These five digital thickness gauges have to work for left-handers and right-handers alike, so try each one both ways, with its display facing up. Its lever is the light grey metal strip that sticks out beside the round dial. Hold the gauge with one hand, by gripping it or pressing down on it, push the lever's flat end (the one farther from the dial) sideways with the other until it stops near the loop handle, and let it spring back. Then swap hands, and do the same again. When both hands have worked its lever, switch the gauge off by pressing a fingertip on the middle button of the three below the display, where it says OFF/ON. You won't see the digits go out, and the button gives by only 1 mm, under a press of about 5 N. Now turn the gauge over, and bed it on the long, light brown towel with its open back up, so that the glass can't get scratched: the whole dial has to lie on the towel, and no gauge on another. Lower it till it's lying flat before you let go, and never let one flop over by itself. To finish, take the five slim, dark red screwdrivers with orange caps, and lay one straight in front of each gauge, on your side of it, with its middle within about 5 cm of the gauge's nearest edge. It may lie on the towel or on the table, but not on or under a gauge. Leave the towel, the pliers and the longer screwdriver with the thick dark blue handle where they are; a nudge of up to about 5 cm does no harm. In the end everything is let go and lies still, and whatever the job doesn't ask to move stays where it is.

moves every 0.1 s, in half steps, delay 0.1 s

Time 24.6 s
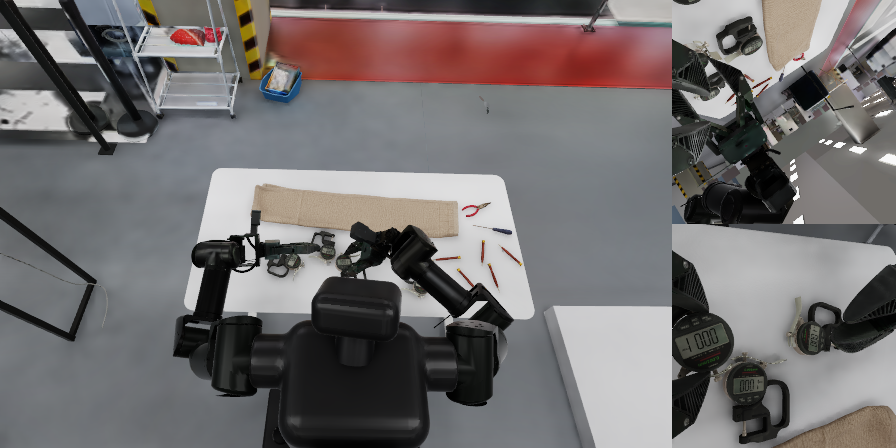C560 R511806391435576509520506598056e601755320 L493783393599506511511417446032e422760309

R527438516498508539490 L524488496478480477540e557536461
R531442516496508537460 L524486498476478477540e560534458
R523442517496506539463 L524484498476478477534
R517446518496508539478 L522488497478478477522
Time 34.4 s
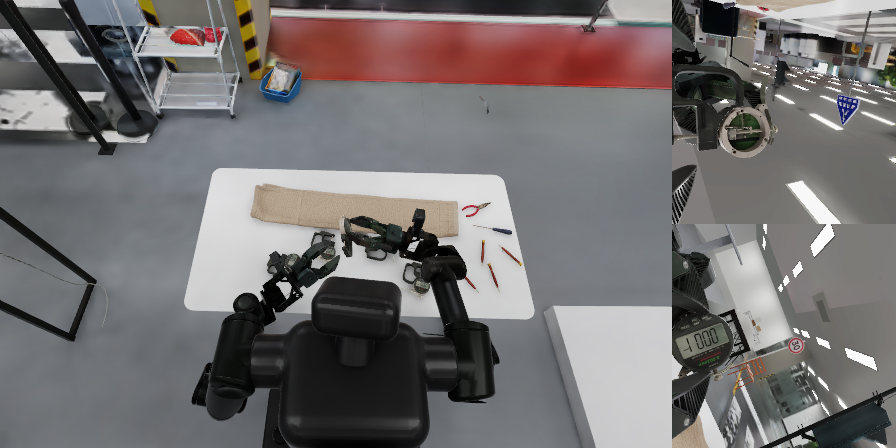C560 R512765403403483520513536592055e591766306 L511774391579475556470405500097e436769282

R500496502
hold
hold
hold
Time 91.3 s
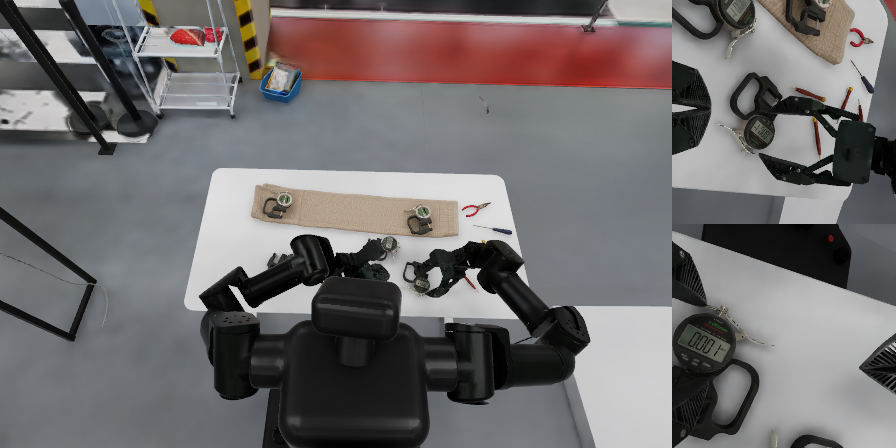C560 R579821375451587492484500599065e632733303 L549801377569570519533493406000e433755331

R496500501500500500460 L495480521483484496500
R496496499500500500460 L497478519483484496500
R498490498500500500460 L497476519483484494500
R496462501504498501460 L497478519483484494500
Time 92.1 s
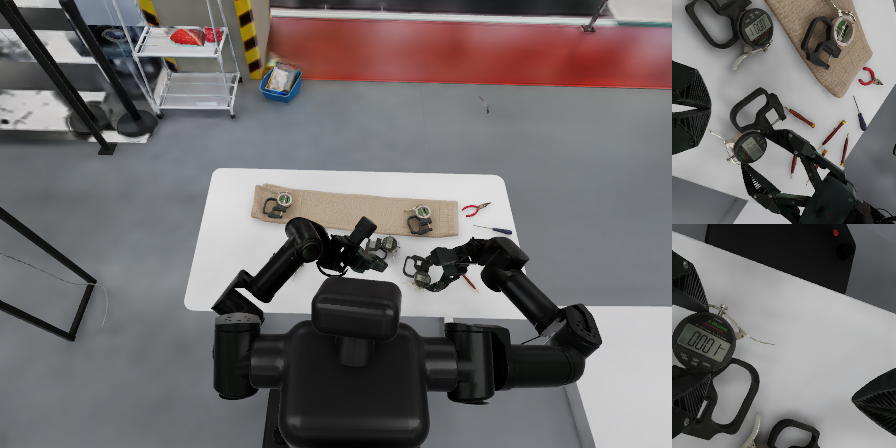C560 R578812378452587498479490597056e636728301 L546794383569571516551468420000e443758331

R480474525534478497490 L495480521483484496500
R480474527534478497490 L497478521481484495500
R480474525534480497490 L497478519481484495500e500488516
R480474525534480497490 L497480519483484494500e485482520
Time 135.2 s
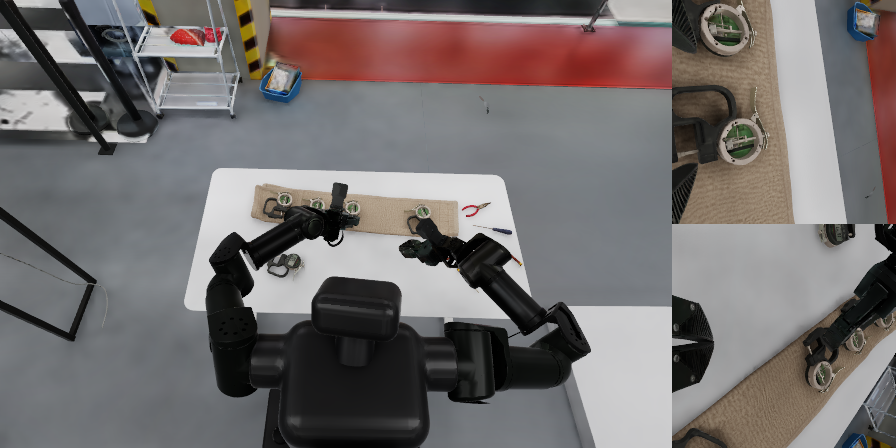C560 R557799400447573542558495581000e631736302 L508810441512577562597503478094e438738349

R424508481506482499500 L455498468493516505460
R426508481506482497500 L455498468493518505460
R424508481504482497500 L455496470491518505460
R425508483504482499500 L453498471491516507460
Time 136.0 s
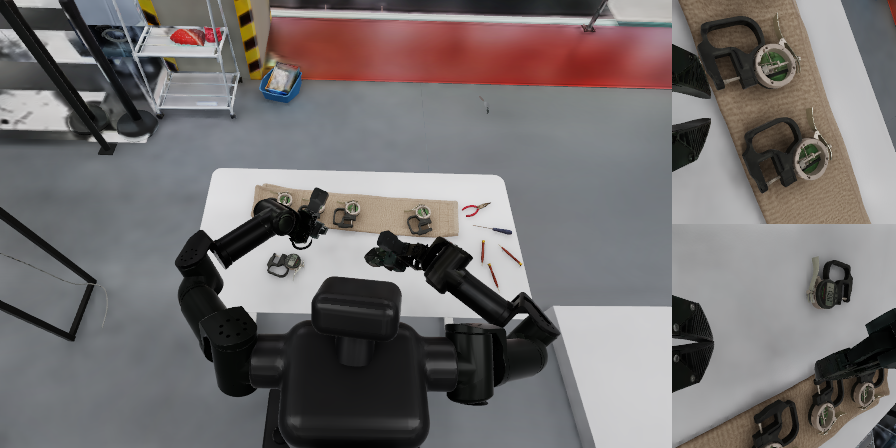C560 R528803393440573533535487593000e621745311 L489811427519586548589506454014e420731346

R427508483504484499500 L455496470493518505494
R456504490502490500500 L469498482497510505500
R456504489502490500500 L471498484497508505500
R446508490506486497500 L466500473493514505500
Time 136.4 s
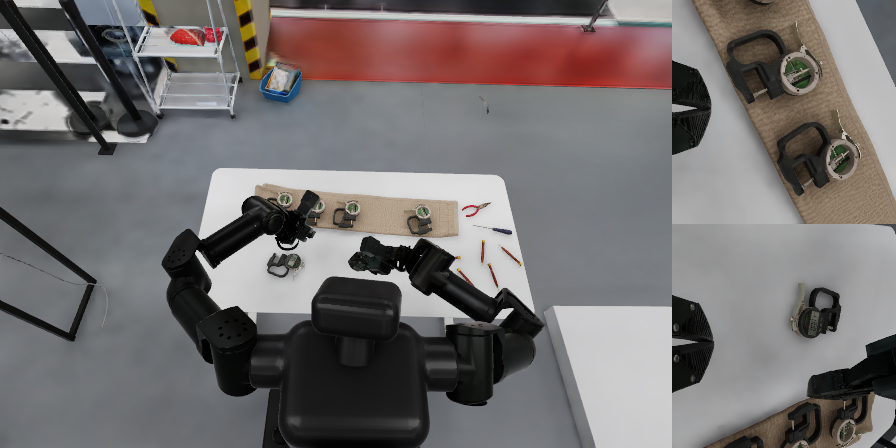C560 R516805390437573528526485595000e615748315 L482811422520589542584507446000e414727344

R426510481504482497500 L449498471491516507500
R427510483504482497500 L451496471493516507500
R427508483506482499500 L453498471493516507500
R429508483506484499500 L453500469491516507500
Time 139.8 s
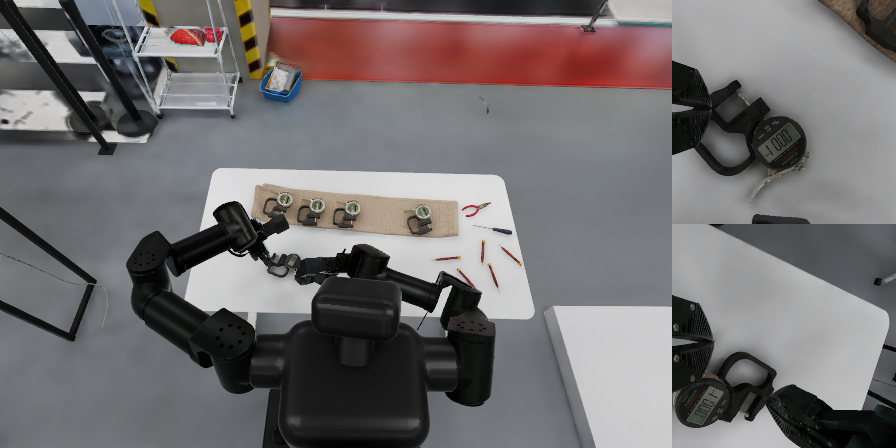C560 R471818380433574510486474596000e586754332 L447820396516598508548500412000e399714335

R502522498 L497512494
R502510498 L497512492
R494502501 L497512492
R490502503 L497510492
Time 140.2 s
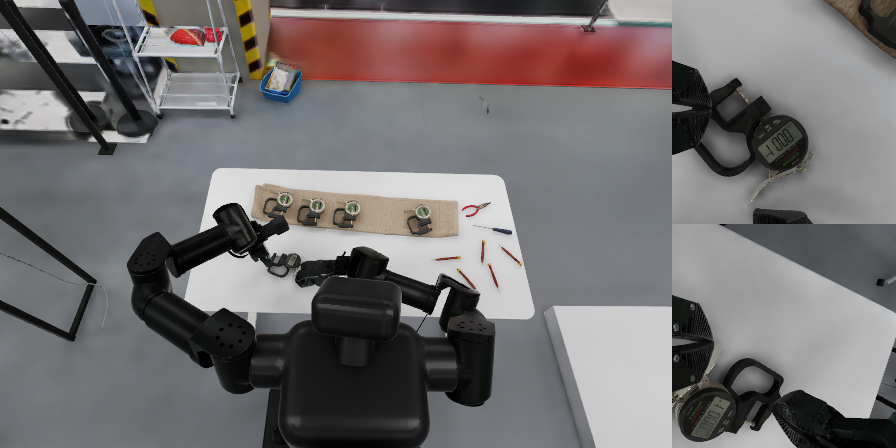C560 R471822380433574509486475596000e585755331 L447820396516598509548500412000e399714335

R481502507 L497510492
R477500512 L497512492
R477498510 L497512492
R483496507 L497510492
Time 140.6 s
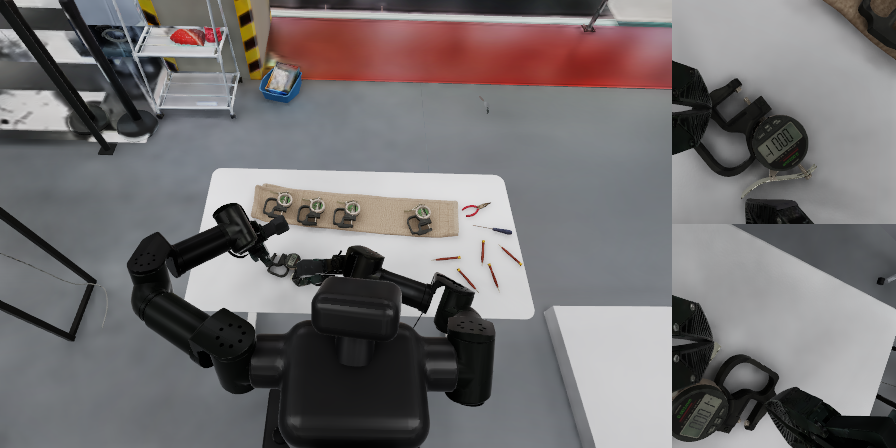C560 R468822381433574509486475596000e582755332 L447820396516598509548500412000e399714335

R490498503 L497512490
R494496503 L498512488
R508496499 L498512488
R519496493 L498512488
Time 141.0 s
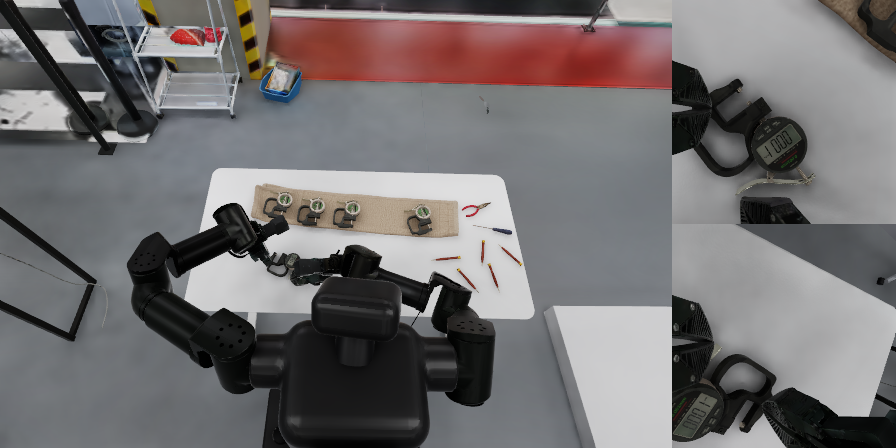C560 R467822381433574509486475596000e581755332 L447820397516598510548501412000e399714335

R523492492 L499506492
R521490495 L501500496
R512458500e522486511 L498460490500500500500
R511432504e521480517 L496420486
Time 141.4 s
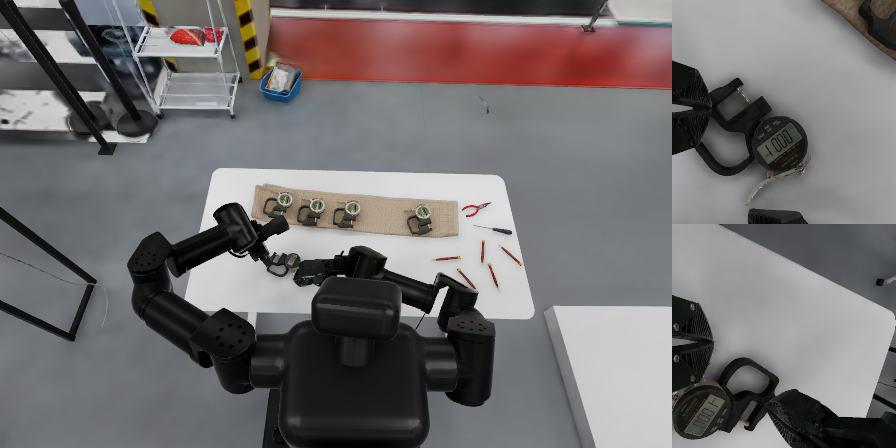C560 R470820380433574509486475596000e585755332 L447819396516598508548500412000e398714334

R501438520500504502500 L500408488508500497500
R494464529497508505500 L507420481511502494500e465480453
R490478530495508505500 L504432471511502494500e466484449
R493484523498506502500 L505458481508500497500
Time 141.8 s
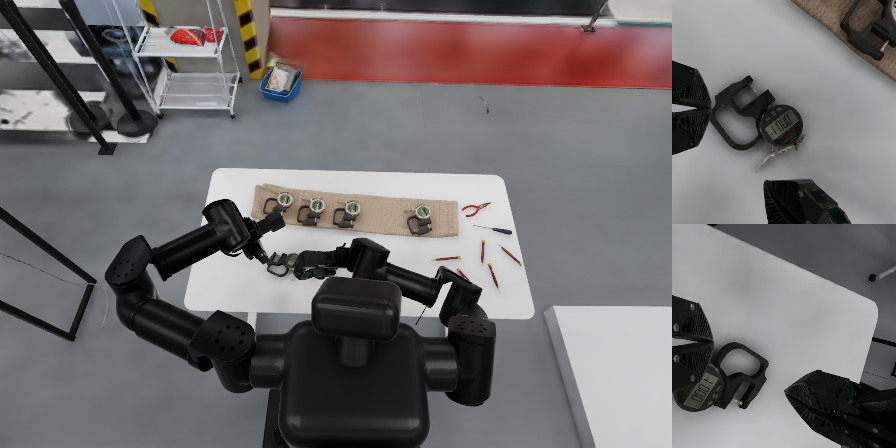C560 R470810383432573510489477597000e585753334 L447803391518598513548503412000e393708327

R488492526498506502500 L505458479506500497500
R477496532496506503500 L508444472508502497500
R471494539497508505500 L506432473512502496500
R480494527499506504500 L506454483508502497500
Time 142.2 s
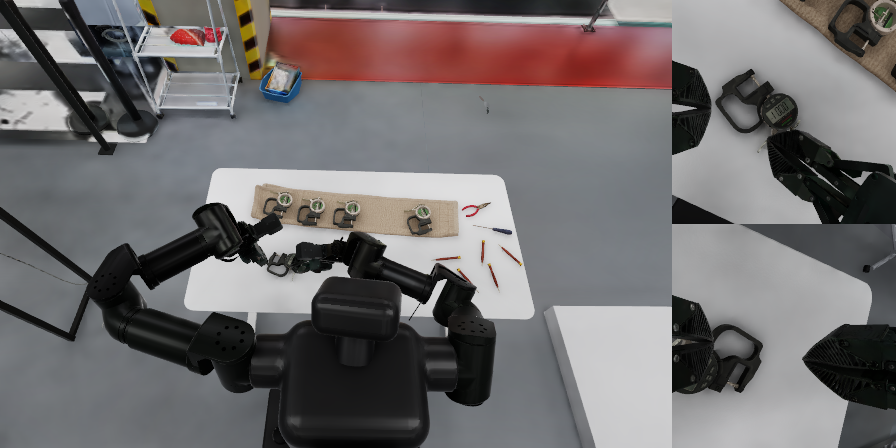C560 R467809388432572511493479598000e581752336 L448793386520596518547506412000e388705320

R470504531496506503500 L510466484510500497500
R456510543495508505500e446488520 L520468475511500494500
R450508546495508505500 L522468474511502494500
R470508531496506503500 L535498478513502494500
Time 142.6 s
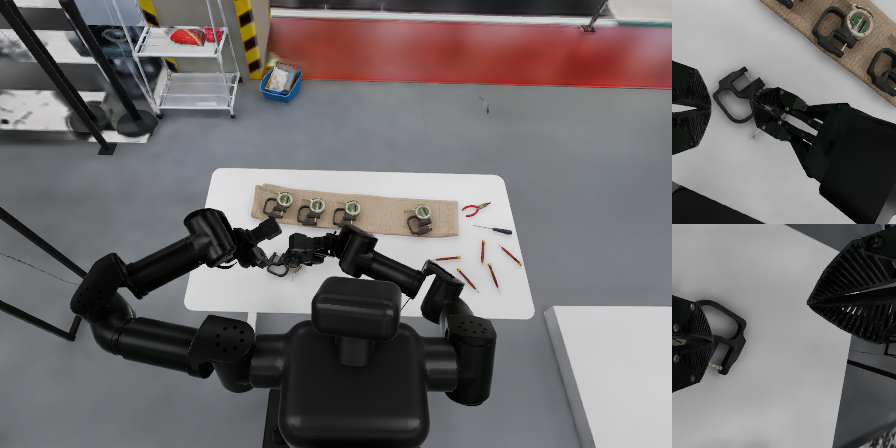C560 R459810395430570512499482598000e573751338 L451786381523594524547511413000e385702313

R478504517498506502500 L550524482517502493500
R491502509 L550550480511502494500
R496502503 L543562487507502495500
Re506488511 L542566494505502495500
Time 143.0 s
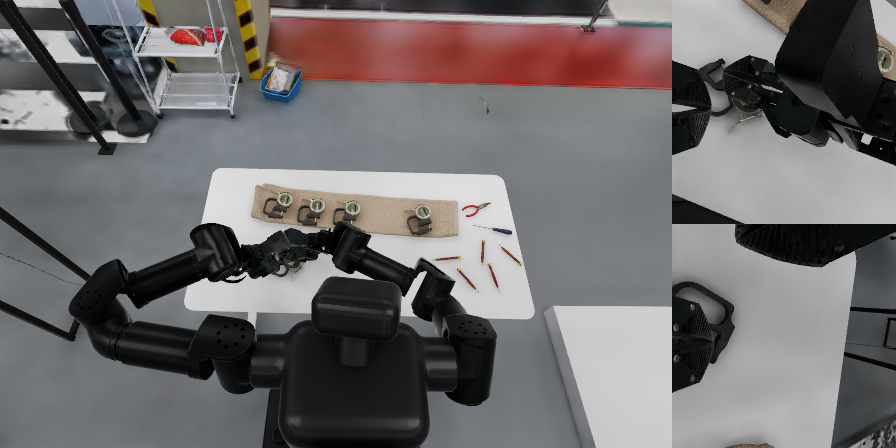C560 R456811399430570514502483598000e568750340 L460791380528589535547519414000e385703311

Re508486513 L525544492
R507500505 L523540494504502497500
R507502505 L527540502508502497500
L527546492504500497500
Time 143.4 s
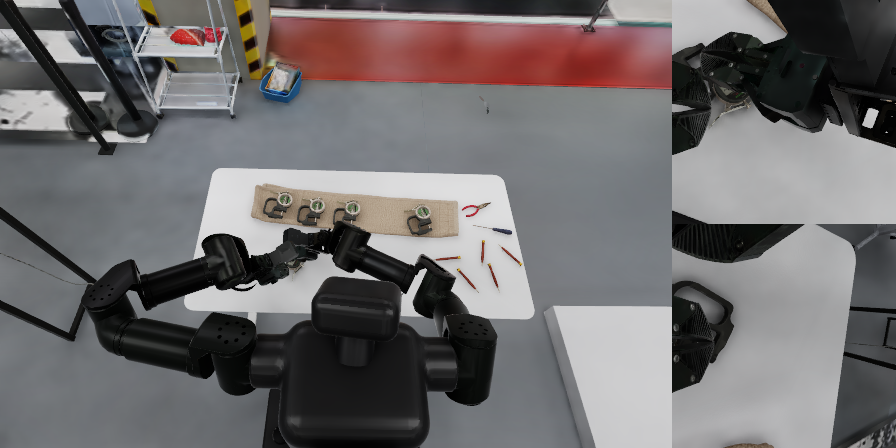C560 R455811399430570514502482598000e568749341 L466799380530587539546522414000e386708314

L520536497
L516530498502500498500
Re508486513 L514522500e504520499
Re508486513 L510518497502500500500
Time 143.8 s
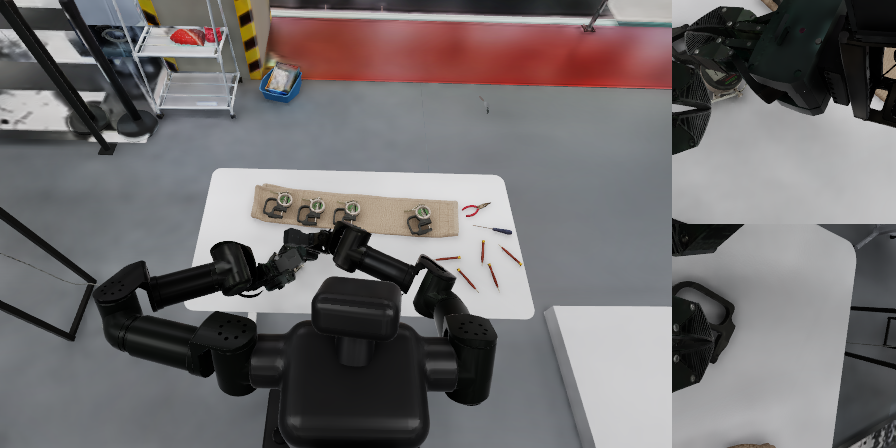C560 R455811399429570514502483599000e569749341 L470806380532586541547523415000e388712316

R503500504 L508514501504500497500
L508514501
L506516499502500500500
L508514501504502499500
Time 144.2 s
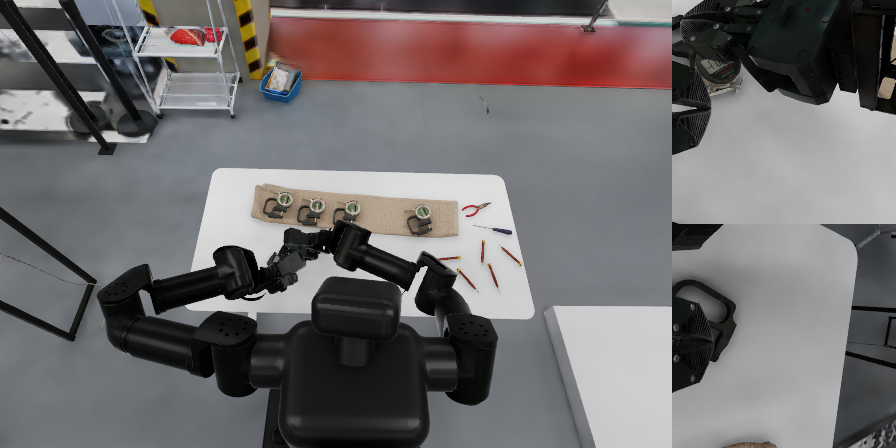C560 R456811399430570514502483598000e569747343 L472809380533584542547525415000e388715315

L508512499
Re505490509 L504508497
Re505490509
R504500501
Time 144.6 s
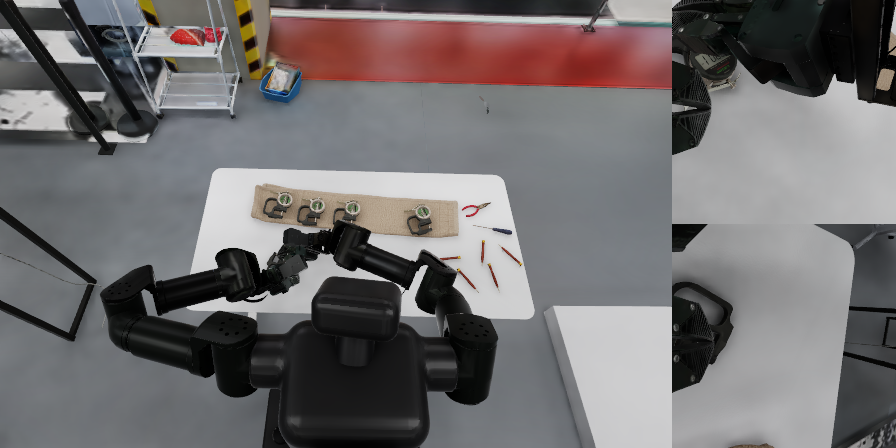C560 R455811399429570514502483599000e569746343 L473810380533584543546526415000e389716316

hold
hold
hold
hold
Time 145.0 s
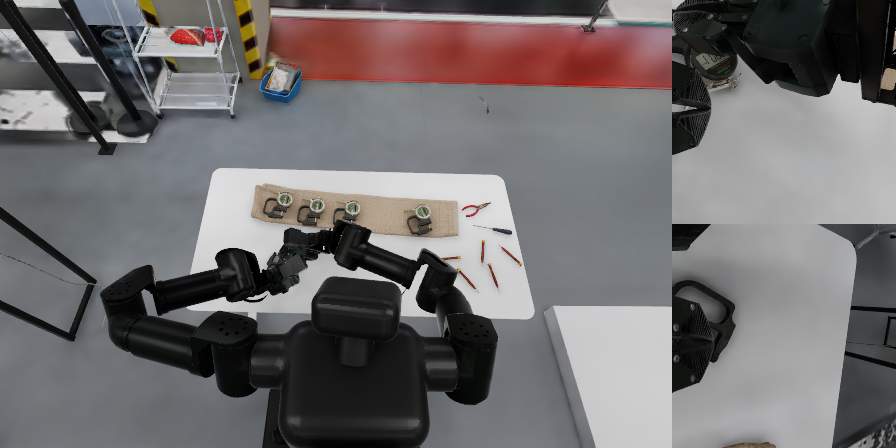C560 R456811399430570514502483598000e570746344 L473810380533584543546526415000e389716316

hold
hold
hold
R500518502 L498510500
R501534504 L498522500
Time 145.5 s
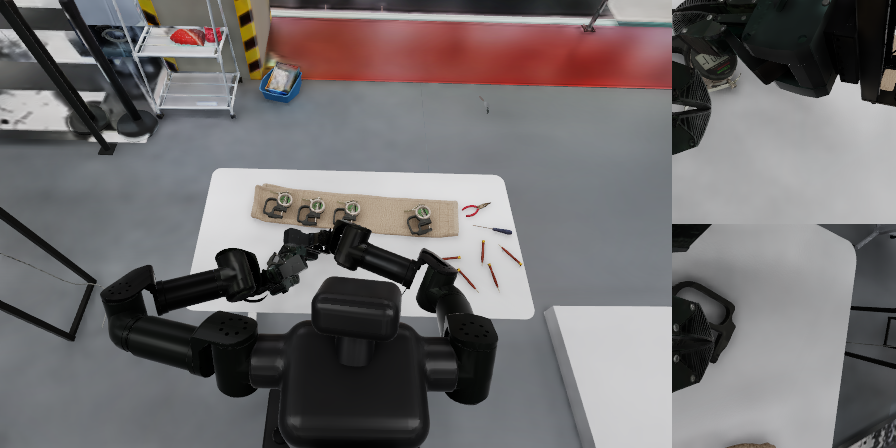C560 R456811399429569514502483598000e570746344 L473811380533584544546526415000e389716316

R500546500 L498538498
R497544496 L497548496
R499532496 L497548494
R503524495 L499542494
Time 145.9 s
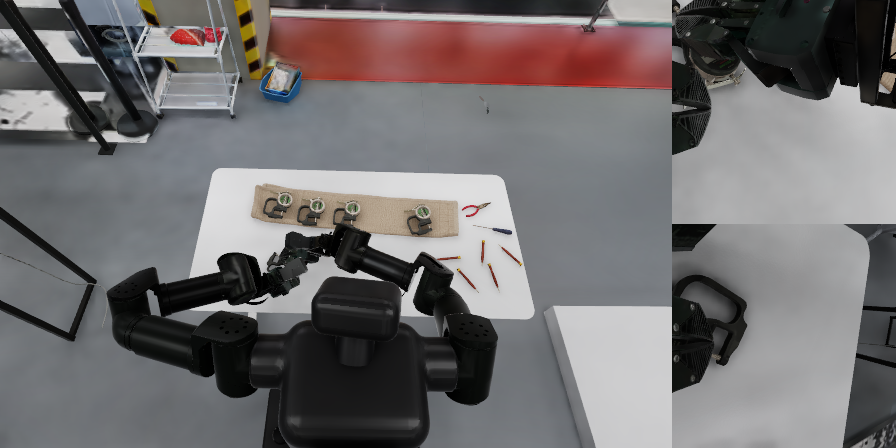C560 R456819400430570514502482598000e568747342 L472818380533583544546526415000e390719316

R501512496 L499522496
R503512495 L499508496
R503512495 L496502503
R503512495e503492508 L490500503
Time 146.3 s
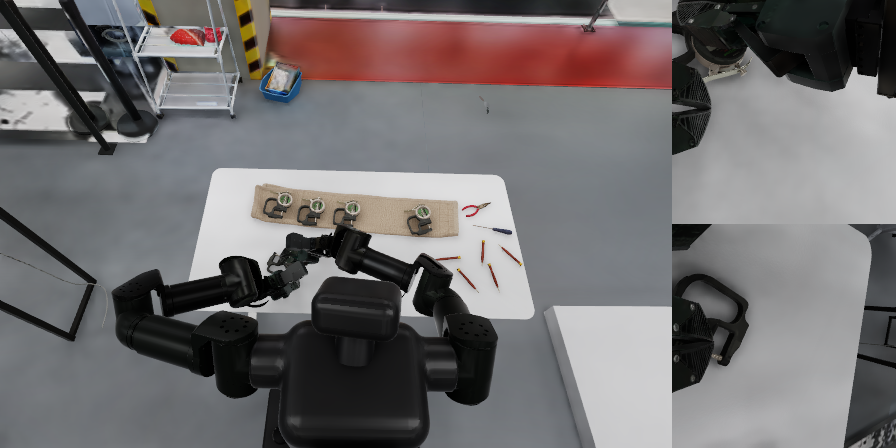C560 R456819400429569514502482598000e568748342 L472822380533584543546526415000e391721317

R503512493e503492508 L481500507
R508512497 L473500510
R508510497 L472500512
R508510497 L477500510
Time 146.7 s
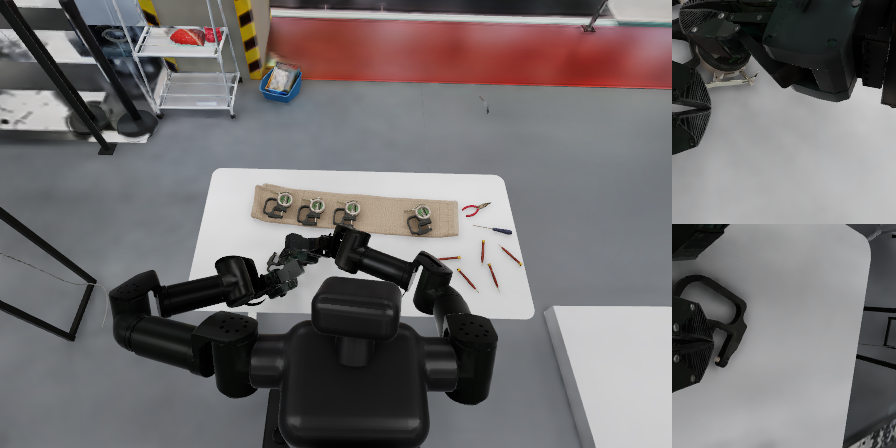C560 R455819400429569514502482598000e568747343 L470822381534584543546525415000e390720316

R508510497 L485500506
R508510497 L488502504
R508510497 L500502500
R506510497 L511502494
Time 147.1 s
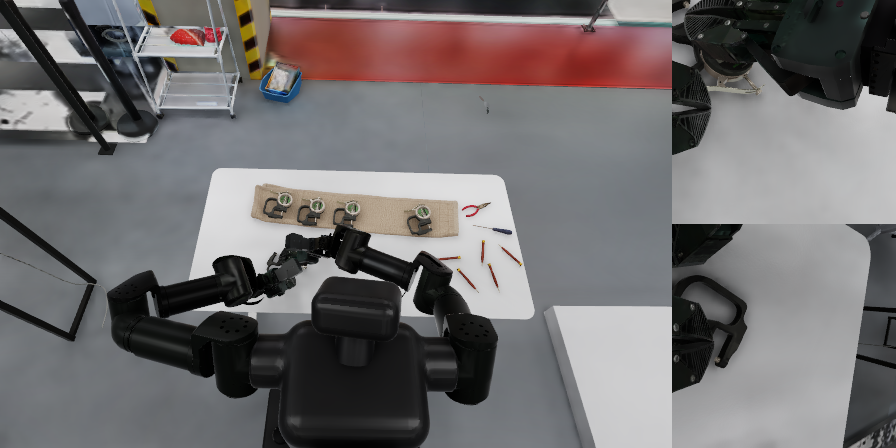C560 R455819400429569514502482598000e568747343 L469822381534584543546525415000e390719315

R504504497 L515496492
R500500500 L517488491
R502474500 L499450496500502500500
R504448499e523476521 L488412500500506498500
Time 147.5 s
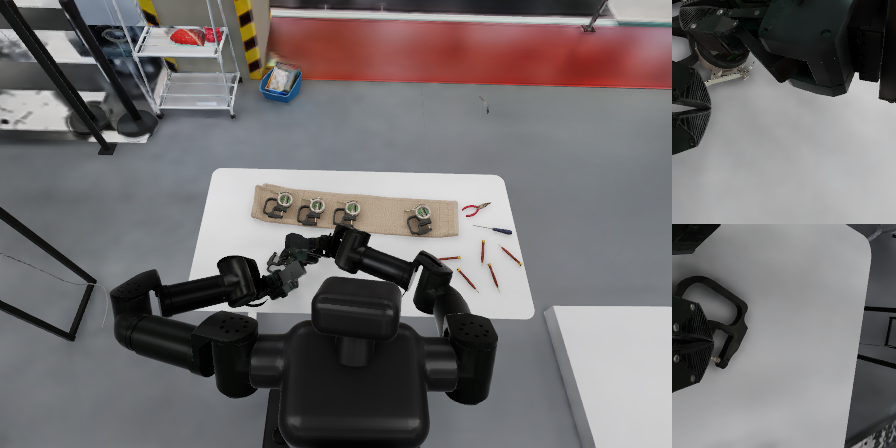C560 R456819399430570514502483599000e568746343 L471820379533584543546525415000e390719316

R510448502e533478517 L473422532498514498500
R519464505 L468452553495524497500
R524484500 L463468560496520499500
R520484499 L469490559496516501500
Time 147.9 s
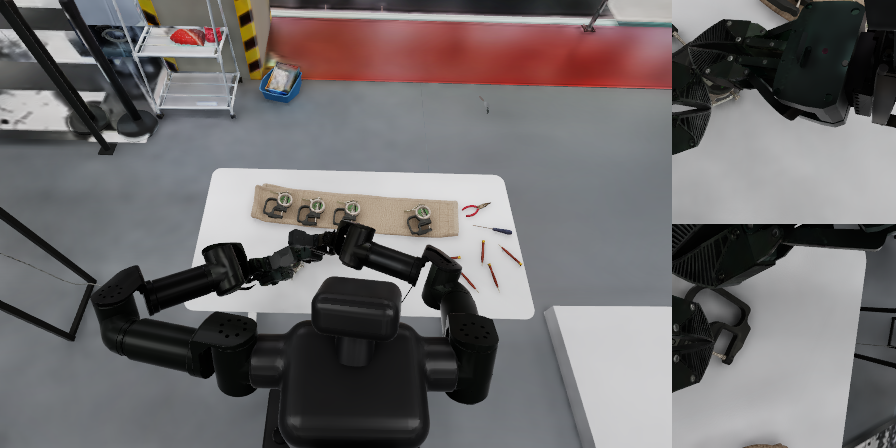C560 R460814399430571513502483599000e574744345 L467808384540585534535520408000e387712314

R516484498 L485506559498516498500
R512486500 L489514550498512498500e513524522
R508486501 L490512538496510499500e513522518
R504486499 L495508531496508499500
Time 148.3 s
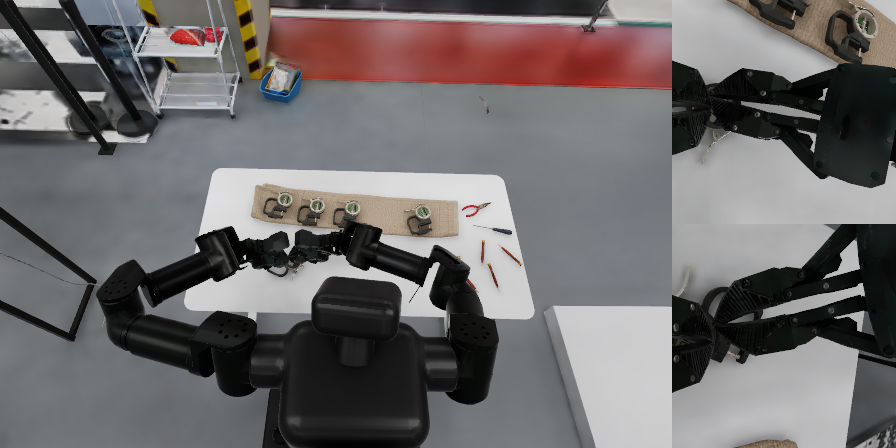C560 R465813398431571514502483599000e578744345 L464809394545585527524517405000e389714317

R502486500 L494506527498506500500
R498488500 L496502517
R496488501 L498504512500504498500
R496488499 L500506512498506498500
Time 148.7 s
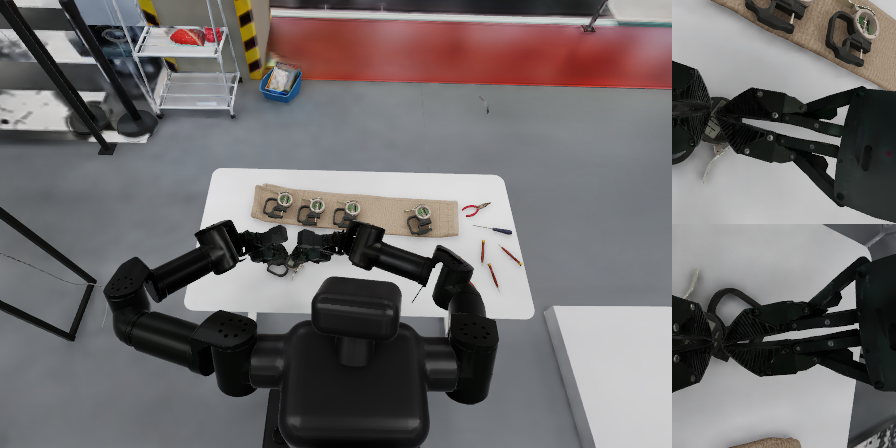C560 R467813398431571514502483599000e580743345 L463811399546585524520516403000e391716320

R496488499 L500508512498506500500
R496488501 L502506512498506500500
R496488501 L500506512
R496488501 L498506512498504500500
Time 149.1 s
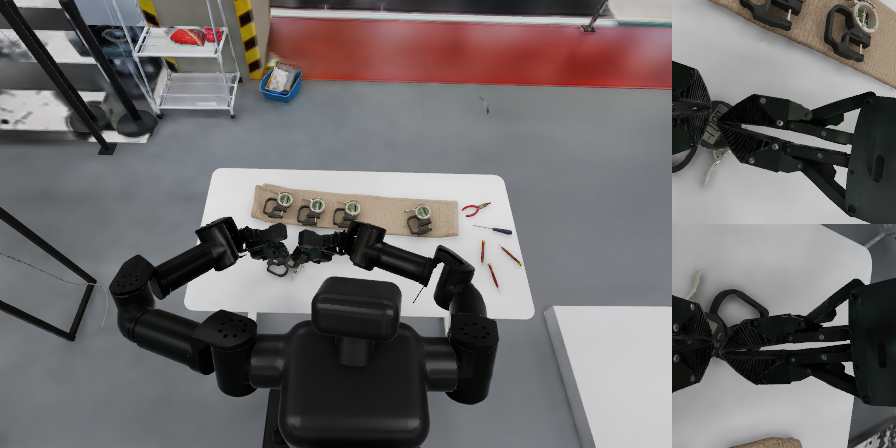C560 R467812398431571514502483599000e581743344 L463812401547586521516514402000e392717322

R494488501 L499502506
R492488499
R492488499
R492488501
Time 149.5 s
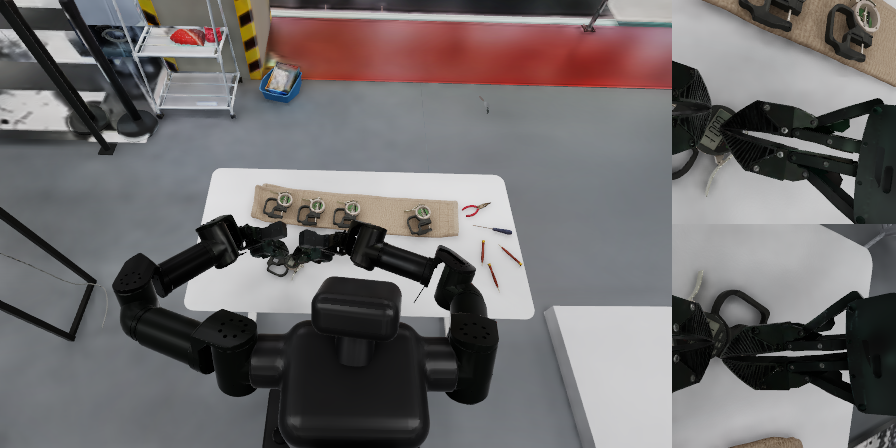C560 R468812398430571514502483599000e581743344 L463813402548586519515514402000e393718324

R494492503
R496494503
R498496500e501492506
hold
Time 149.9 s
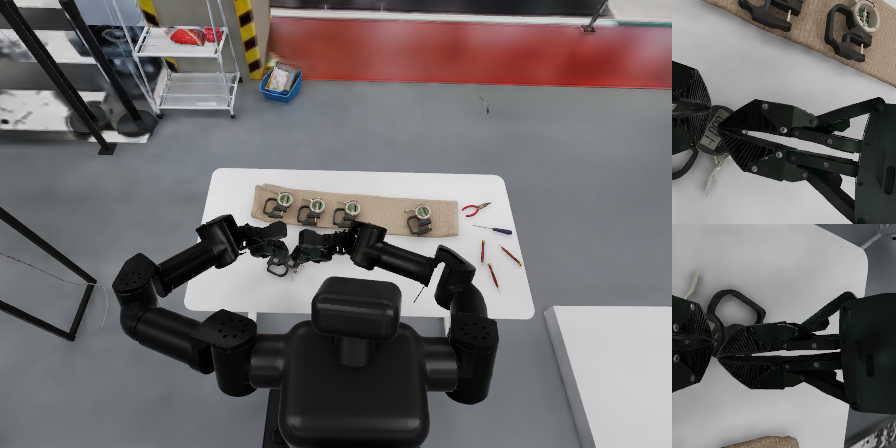C560 R467811398430570514502483599000e581743345 L463813402548586519515514402000e393718324

hold
hold
hold
hold
L500508498
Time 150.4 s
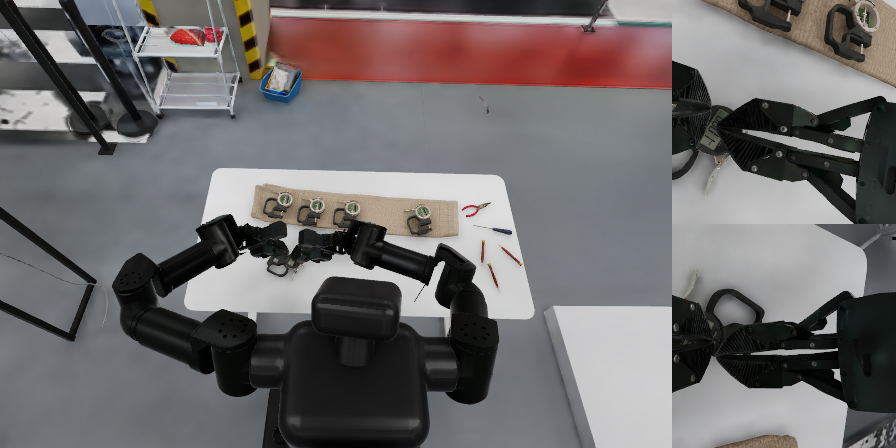C560 R467811398430570514502483598000e582742345 L463813402548586519515514402000e393718324

L500516498
L502520498
L502516498
L500512498
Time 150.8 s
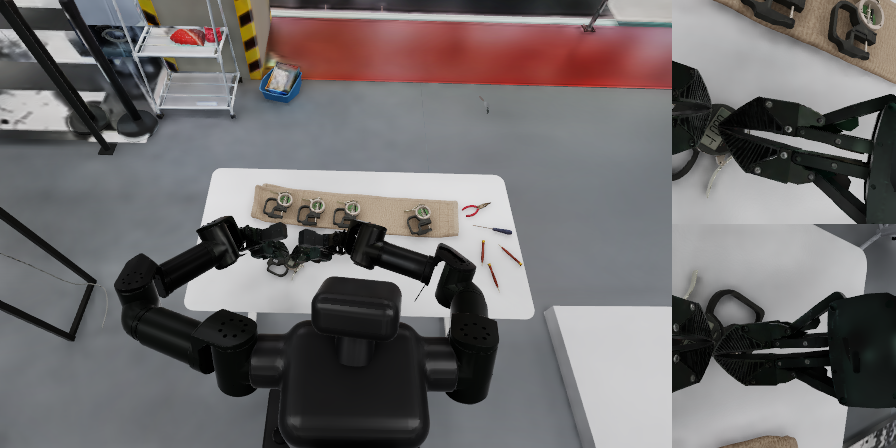C560 R467811398430570514502483598000e582742345 L463815402548586519515514402000e393719324

L500512498
L499512496
L499514494
L497510496
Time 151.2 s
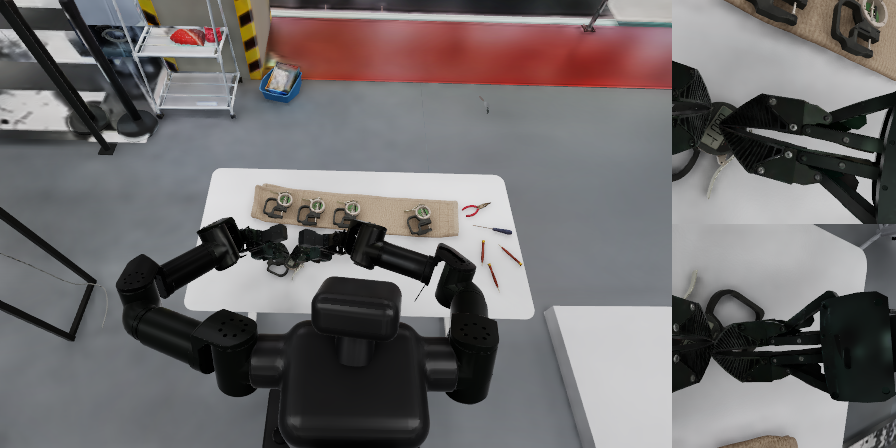C560 R467811398430570514502483598000e582742345 L463817402548586519515514402000e394719324

L497508494
L497508494
L497508494
L497508494
L497508494
L497508494
L497508494
L497508494
L497508494
L497508494
L497508494
L497508494
R502498500497502507500 L500496498
R504494499494506513500 L502484502
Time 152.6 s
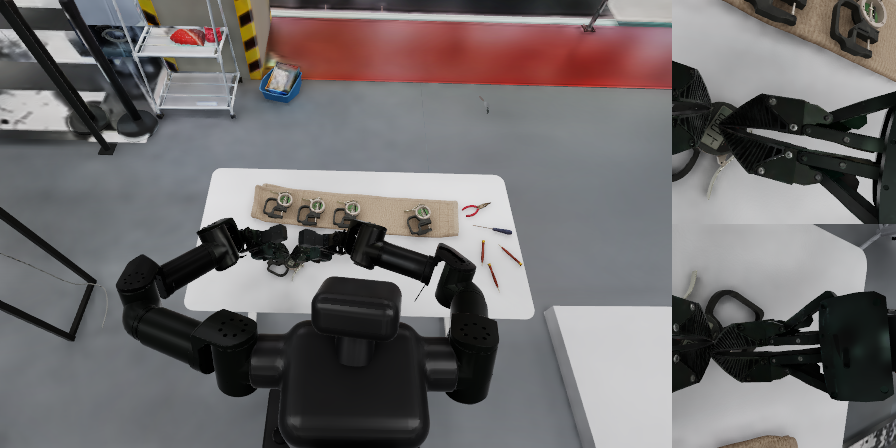C560 R467810398429569514502483599000e582743345 L463817402548586520515514402000e394719324

R514492498490510516500 L510484497492500499540
R516488496489512518500 L517488493487500496540
R516486498491512518500 L527492490485500496540
R516486496491512518500 L526494488483498496540
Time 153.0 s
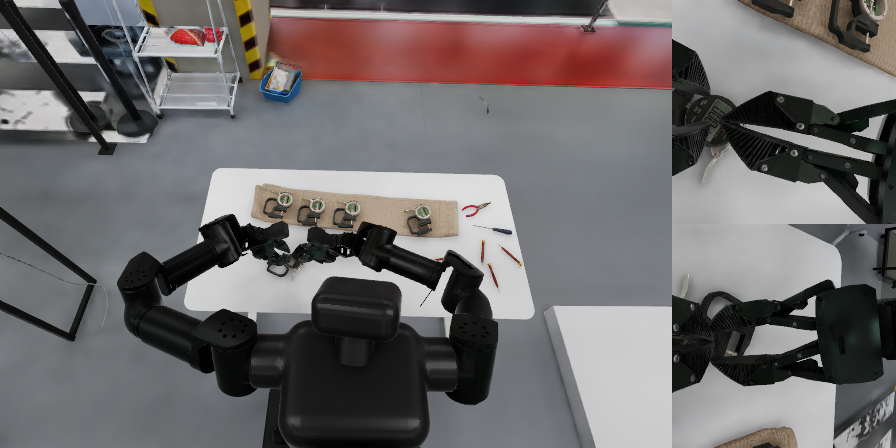C560 R468808397422561515510490599000e587745341 L465816399548587513515507401032e395719326

R516486496489510520500 L523496492490500498532
R516486496489510520500 L514502498498500498521
R518488497489512518500 L506516499500500498509
R517486495491512518500 L504530499
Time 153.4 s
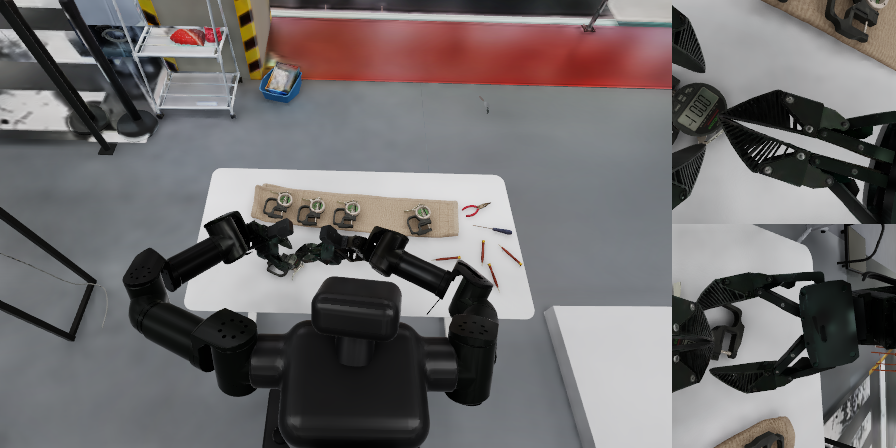C560 R471804397415551516518499598000e592749336 L469816398550586508515500401068e397720328

R517486495491512518500 L502530500
R517488495489512518500 L502520500
R516488496489510518500 L500510502500500500492
R516488496491510518500 L500506502500500500492
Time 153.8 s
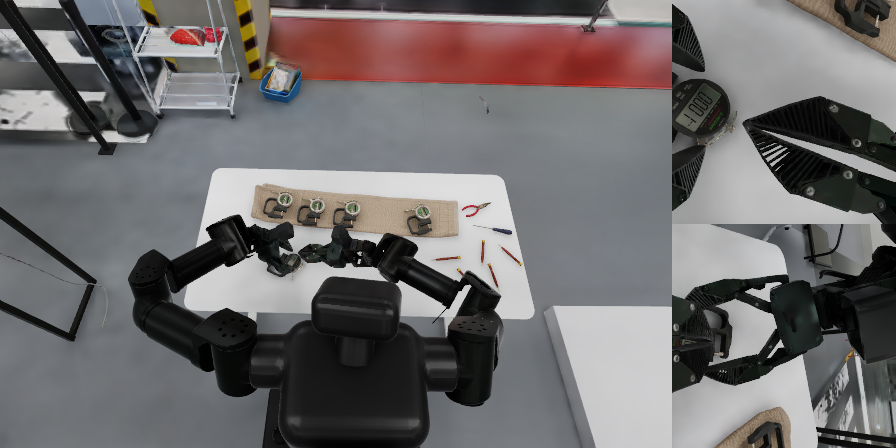C560 R474801396411541520526509596000e596752330 L469821398550586507515500401068e398722329

R516486496491512520500 L502502502502500500460
R515486494489512520500 L502502502502500500460
R517488493489510518500 L500496500500500500460
R516488496491510518500 L500492498500500500460
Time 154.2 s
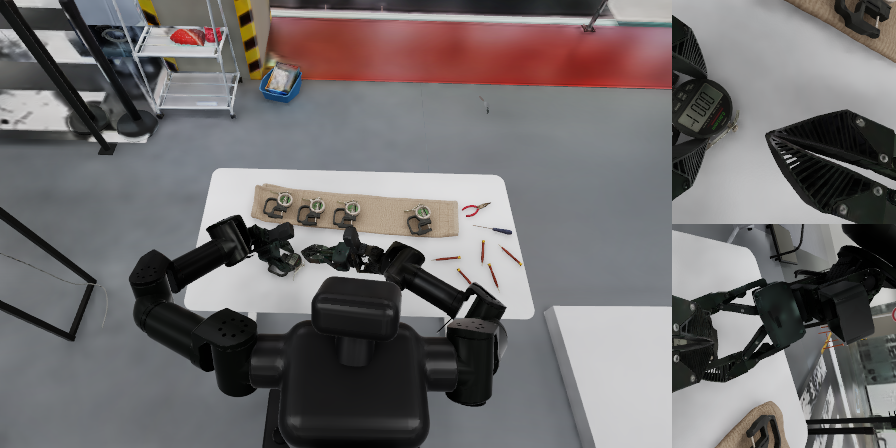C560 R477797395408529525531519593000e599754324 L469821398550586508515500401056e398722329

R516488496491512518500 L502462500496498499460
R515488494489512518500 L505434503495496495490
R517486495489510518500 L517430516488488486490
R518486497491510518500e500518462 L522448513479482479490
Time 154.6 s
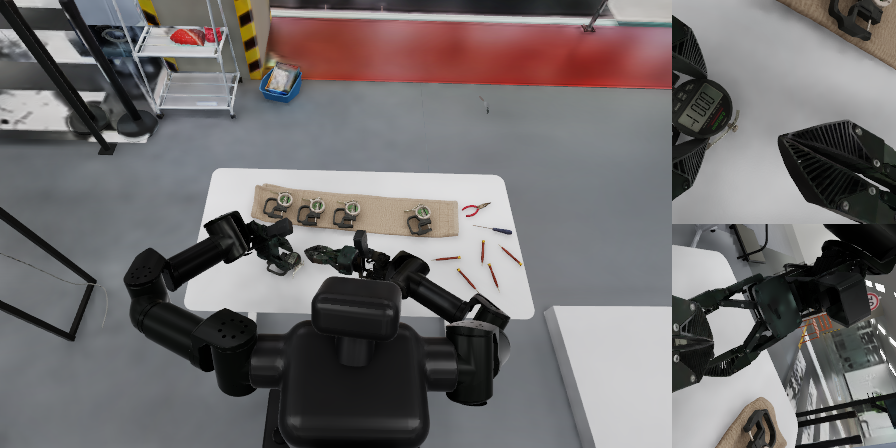C560 R479793394407519530535530589000e601757318 L469815397552585504518494402056e397721329

R516486496491512520500e498520460 L526460514476482477490e514514510
R513486494489512520500 L526462514474480478490e514516512
R511486492489510520500 L528462514474480478490
R514484496491510520500 L526462512474480478490
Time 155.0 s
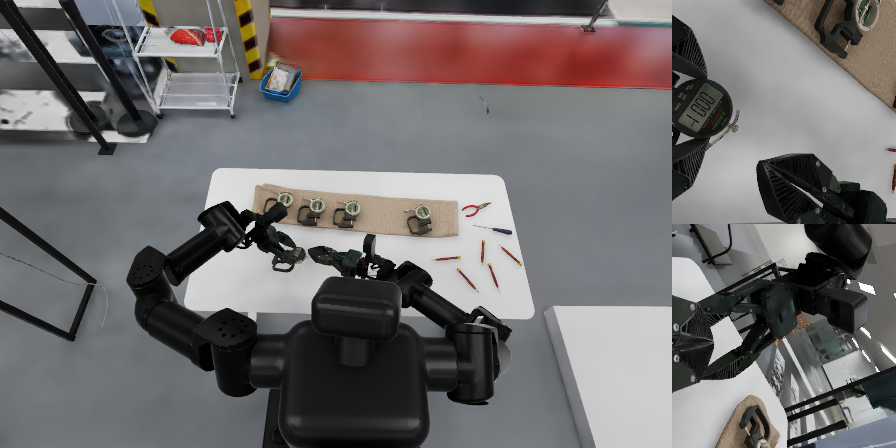C560 R483790394407508537537541584000e602760311 L474807398564577497529472408056e399722331

R515488494489510518500 L526460514474480478490
R513488494489510518500 L526460514474480478490
R516486496491512518540 L528462514474480478490
R516486496491512520540 L526462512474480478490
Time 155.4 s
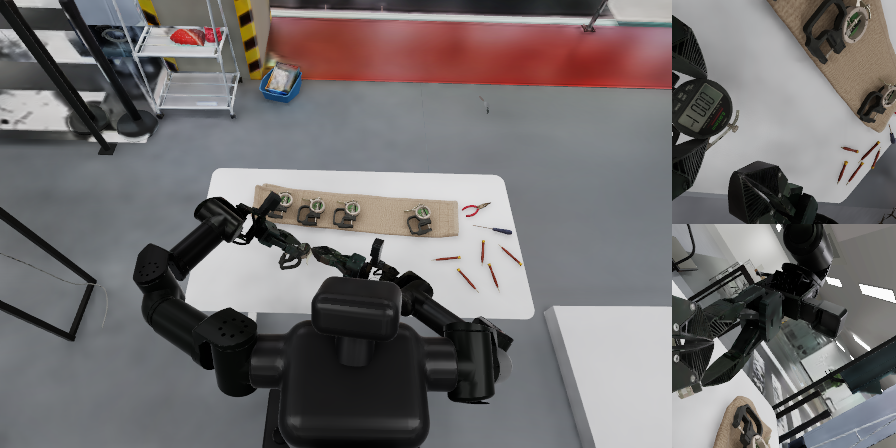C560 R486786393410499543537551578003e601762305 L479801399576565493535450421056e402723334

R511484494489510520540 L528462510474482476490
R511486494489510520540 L526460512474482476490
R513482494491510520540 L526460512474480478490
R513484494489510520540 L526460512474480478490
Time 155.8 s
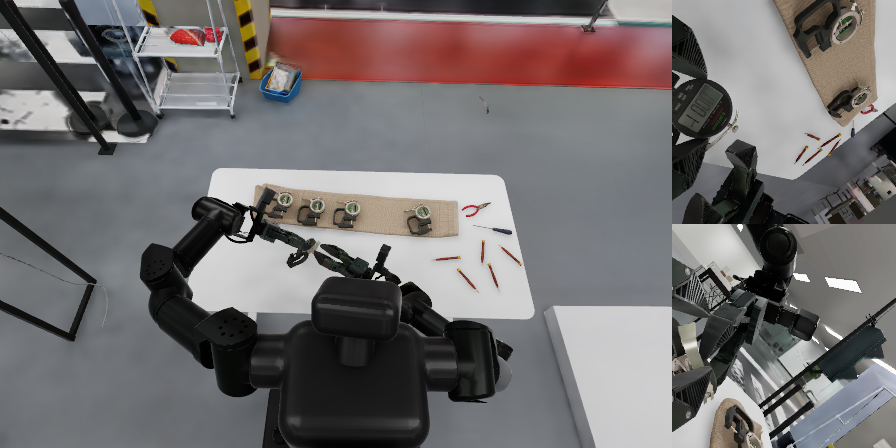C560 R489783393414490551535561571054e600763299 L484794400586550492535430438056e405726336

R513484494489510520534e484512462 L526462512474480478490
R511484494491510520522e482512460 L526462512474480476490
R514484496491512520511 L526460512474480476490
R514484496489512520500 L526462512472480478490
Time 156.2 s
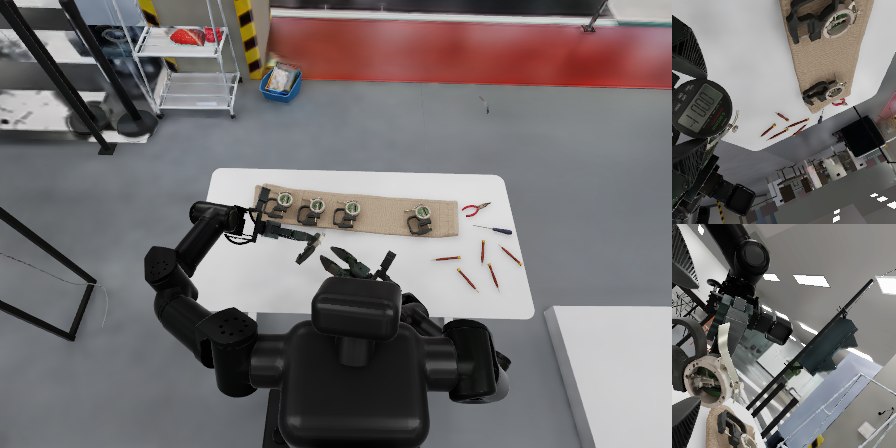C560 R492780392420482558530571564094e598765292 L490787402594535497530414459056e407728337

R513484494489510520500 L526462512472480478490
R513484494491510518500 L526460512474480476490e511530490
R514484496491510518500 L524462511476482477490e510532486
R510486497491510518500 L520464509479484479490
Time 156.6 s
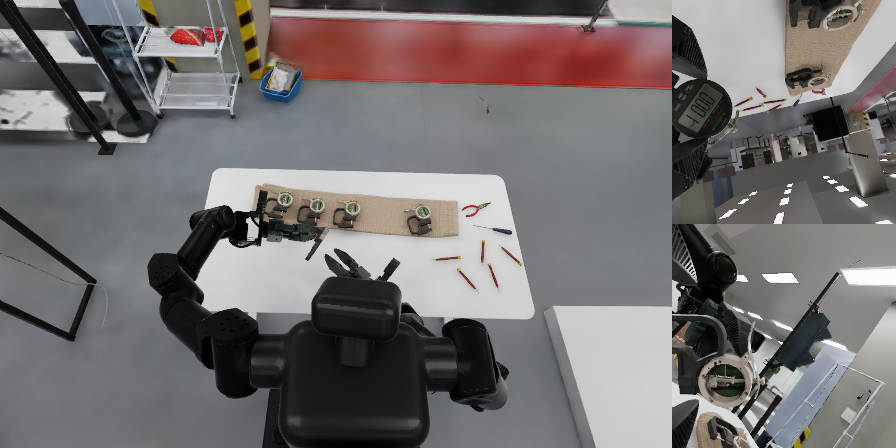C560 R495776391428476565525579556096e596766287 L495781404598521505521404481056e409732336

R508490497494508513500 L514470510483486484490
R506492497495506509500 L511476508486488486490
R508492499495504509500 L511478504488492488490
R506492499495504509500 L511480504490492489490
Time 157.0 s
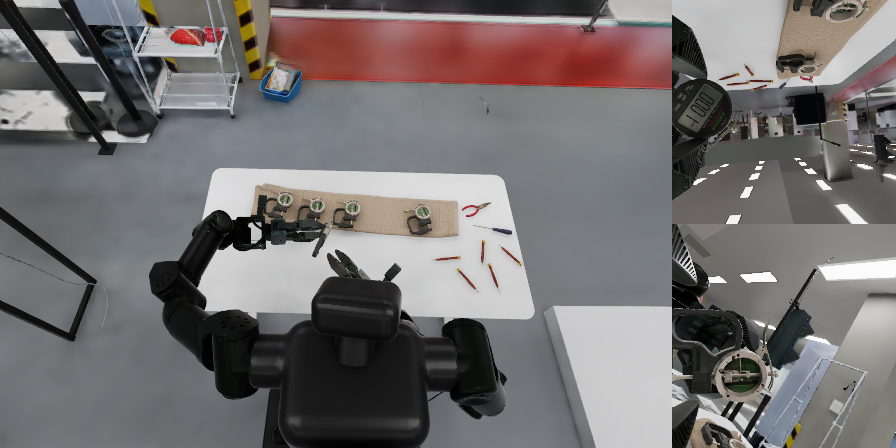C560 R496774390433474569521583552096e594767283 L497777405599512512513401495056e410736333

R506494499497506509500 L509478507490492489490
R504494497497504509500 L509480505492492489490
R504496497495504509500 L507482505490492489490
R504496499495506509500 L507484505488492490490
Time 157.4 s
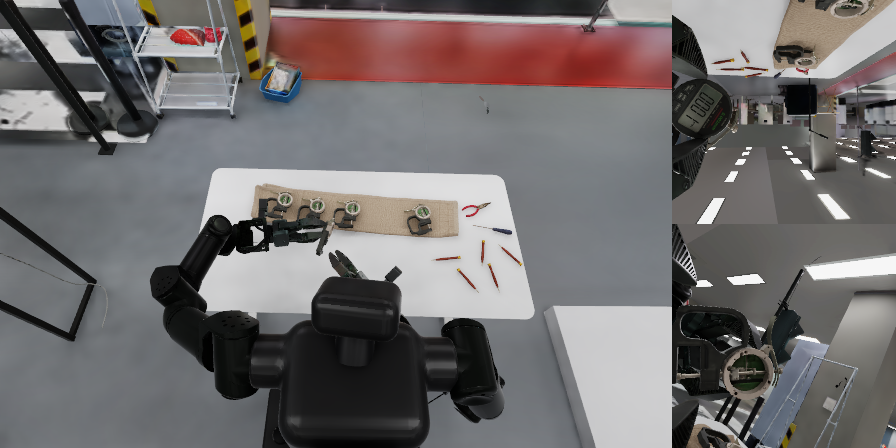C560 R498773390437472572518585549096e593768281 L499774405598507516506400503056e410738331

R502498500497504505500 L503486506495494493490
L501488504
L499488504
L499488506
